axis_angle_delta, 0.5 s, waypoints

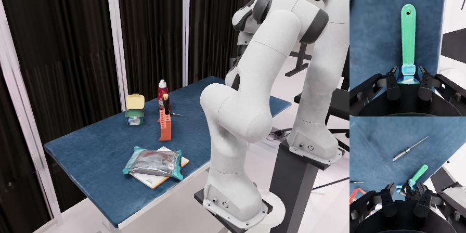R 414 -284 192, -25 34 -91, -81 -59 1, 58. L 294 -168 26, -1 -1 -100, -99 -11 1, 46. Camera -463 809 735, 69 -52 -50, -60 -80 0

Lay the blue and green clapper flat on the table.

right position: 0.0 0.0 0.0; rotation: -0.35 -0.90 -0.27 0.1; gripper: 5.8
left position: 0.0 0.1 7.5; rotation: 0.93 0.31 -0.19 0.2
